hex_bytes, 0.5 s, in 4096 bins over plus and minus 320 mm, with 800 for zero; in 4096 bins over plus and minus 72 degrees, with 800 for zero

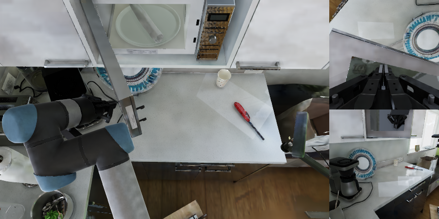R -174 607 328, 44 71 54, -78 0 63, 1. Camera 1220, 0 89 46, 100 0 0

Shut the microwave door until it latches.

78B7A586E7CF7FD7D1FFF
